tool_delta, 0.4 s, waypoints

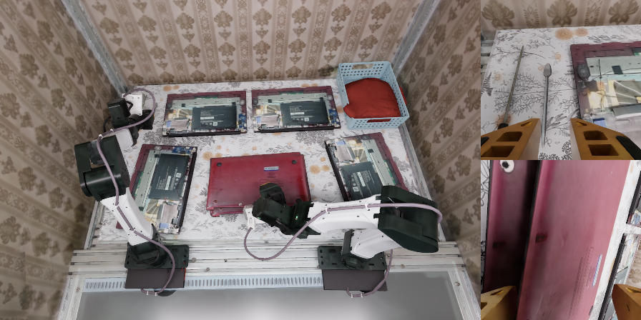R 44 906 358, -25 68 69, -23 -73 64, 64. L -404 868 696, 6 55 83, 100 -1 -6, 21. Camera 976, -5 87 49, 100 5 0

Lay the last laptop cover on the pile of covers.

R494480499546498499501 L508501488500500500499
